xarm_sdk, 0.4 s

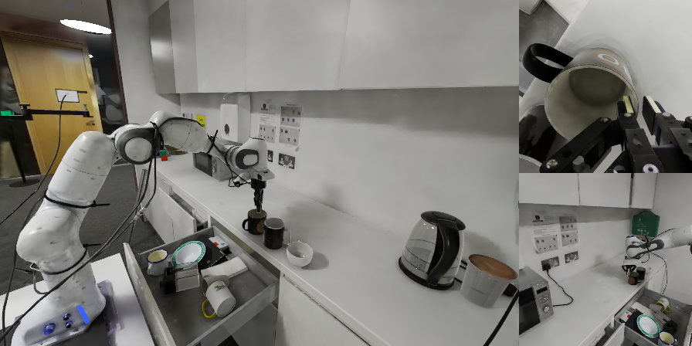R 698 -120 87, 1 -7 -100, 78 62 -4, 17. Camera 74 -788 571, 64 70 -31, 74 -67 4
arm.set_servo_cartesian([698.3, -119.6, 87.1, -177.8, 3.5, 128.6])
arm.set_gripper_position(165)

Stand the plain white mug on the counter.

arm.set_servo_cartesian([707.1, -104.8, 74.9, -178.4, 4.1, 129.6])
arm.set_gripper_position(387)
